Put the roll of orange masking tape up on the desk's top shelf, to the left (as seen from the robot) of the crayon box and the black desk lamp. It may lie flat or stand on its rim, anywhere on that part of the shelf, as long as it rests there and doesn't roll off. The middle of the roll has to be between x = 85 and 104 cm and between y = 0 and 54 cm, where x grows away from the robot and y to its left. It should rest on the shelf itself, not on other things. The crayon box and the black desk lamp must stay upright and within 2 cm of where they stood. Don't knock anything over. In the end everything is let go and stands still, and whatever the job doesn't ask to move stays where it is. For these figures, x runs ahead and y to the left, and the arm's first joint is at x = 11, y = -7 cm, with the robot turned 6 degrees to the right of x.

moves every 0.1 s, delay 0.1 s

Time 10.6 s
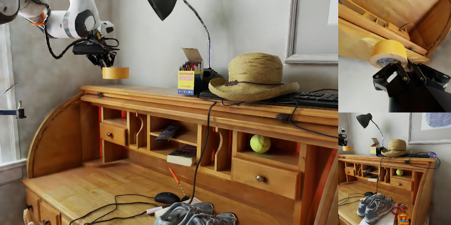C510 R431508568513580558403499524025e388466416

R531498525498505499490
R531502526498505499490
R530502524498505499490
R526508519498504499490
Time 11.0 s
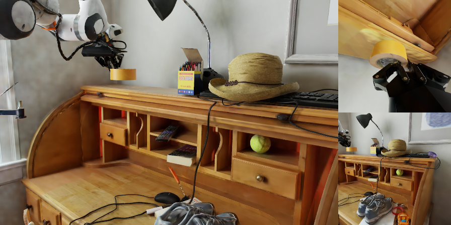C510 R438510577514580558403499526025e392474425

R522511513499504499490
R518511508499504499490
R515506503499504499490
R513502500499504498490
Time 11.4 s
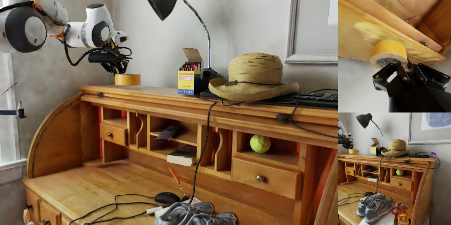C510 R441517581514581557404498527025e395479431

R511500498500503498490
R510499497500503498490
R510499497500503498490
R510498496501503498490
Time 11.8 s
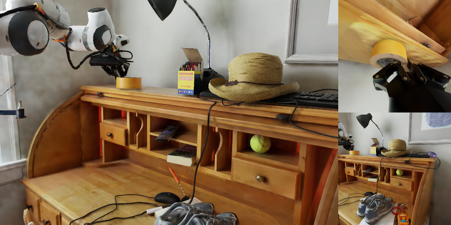C510 R442520582514581556404499527025e395481432

R510499496501503498490
R510502496500503498490
R509503495500503499490
R509503494500503499490
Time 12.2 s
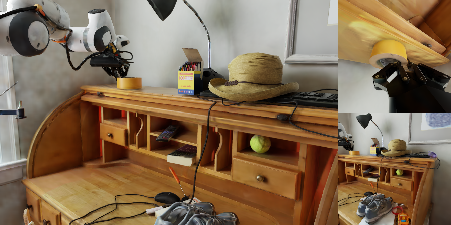C510 R442520583515581557404499527025e395481433

R509503494500503499490
R509503494500503499490
R508503494499503499490
R508503493499503499490
